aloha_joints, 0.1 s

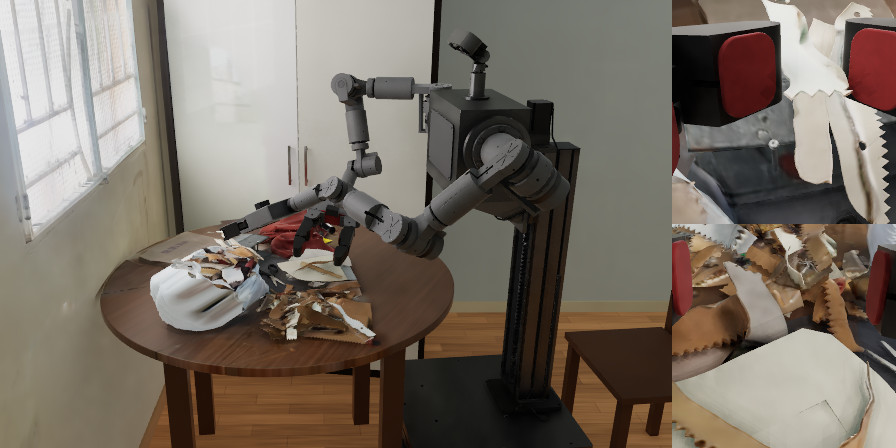R joints -2 67 -73 -102 -83 54 156, 422 -107 95, 35 87 -34, 94 -33 13, 106. L joints -130 -113 160 -57 6 39 -41, 675 -211 138, 62 -62 -48, -72 -69 -5, 3. Camera 561 1777 880, -10 -93 -34, -99 10 0
[-2.262, -1.965, 2.793, -0.998, 0.109, 0.678, -0.722, 0.03, -0.038, 1.162, -1.267, -1.772, -1.447, 0.945, 2.722, 1.00]

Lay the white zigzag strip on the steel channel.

[-2.262, -1.965, 2.793, -0.998, 0.109, 0.678, -0.723, 0.00, -0.038, 1.162, -1.267, -1.772, -1.447, 0.945, 2.722, 1.00]
